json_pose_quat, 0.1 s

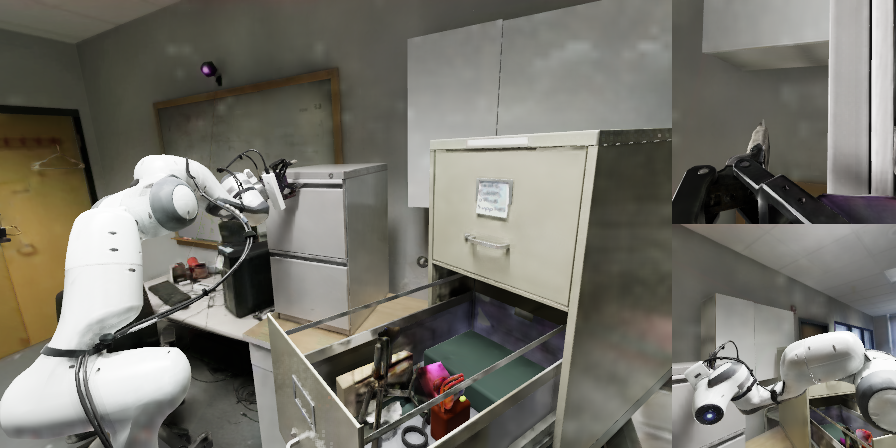R 814 254 679, 90 -30 31, 34 3 -94, 88. Camera -155 -573 764, 80 55 -23, 56 -83 -5
{"arm": {"position": [0.814, 0.254, 0.679], "rotation": [0.517, -0.310, 0.498, -0.623], "gripper": 0.088}}

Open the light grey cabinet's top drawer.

{"arm": {"position": [0.772, 0.250, 0.693], "rotation": [0.525, -0.300, 0.492, -0.626]}}
